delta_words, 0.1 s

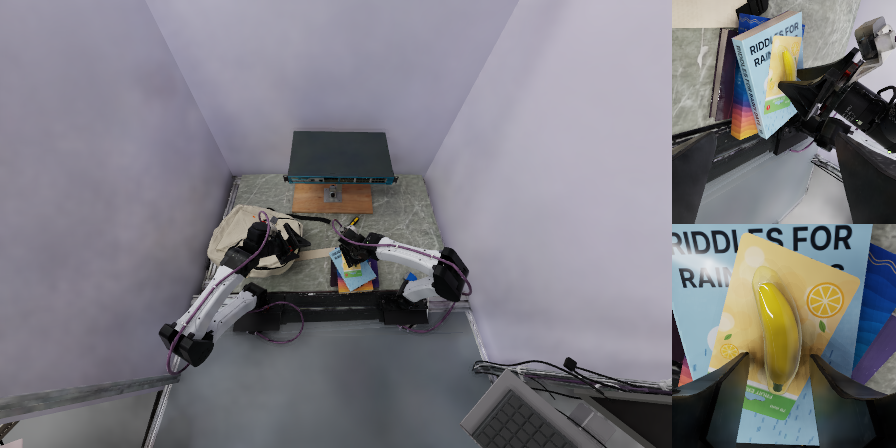R 99 884 344, -17 93 33, 89 0 45, 44. L -115 759 340, 64 59 49, 56 -80 22, 87. Camera 975, 2 86 51, 100 -3 0

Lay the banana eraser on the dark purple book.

R right 17 up 38 away 3 cw 1 tipright 1 open 1 L tipaway 0
